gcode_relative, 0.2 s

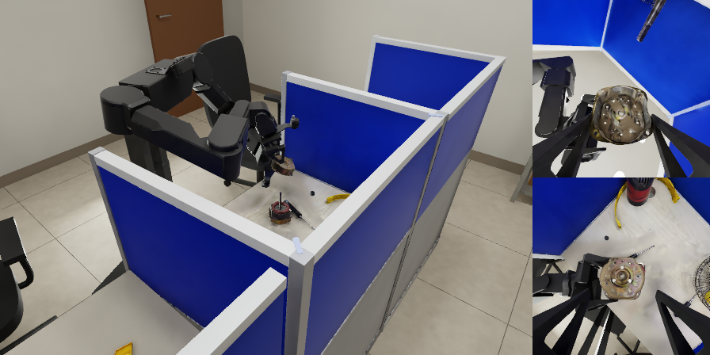R 412 43 265, 32 20 -92, 44 -90 -5, 95. L 412 71 200, 58 -71 39, 80 43 -41, 83. Camera 732 -1009 912, -27 78 -56, 94 33 0

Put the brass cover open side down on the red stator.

T1 G91 G1 X7.4 Y3.4 Z-10.2 A0.0 B-0.1 C0.0 S95.7
T2 G91 G1 X0.0 Y0.0 Z0.0 A0.0 B0.0 C0.0 S64.5
